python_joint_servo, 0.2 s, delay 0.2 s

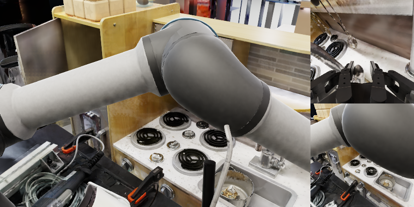R joints -223 -18 51 -102 -37 -87, 790 -286 89, 39 73 -56, 65 -65 -40, 32. Camera -23 -475 656, 63 60 -49, 69 -73 0
arm.servo_j([-3.893, -0.318, 0.893, -1.776, -0.647, -1.517])
arm.gripper.move(0.032)

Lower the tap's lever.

arm.servo_j([-3.876, -0.239, 0.839, -1.864, -0.621, -0.973])
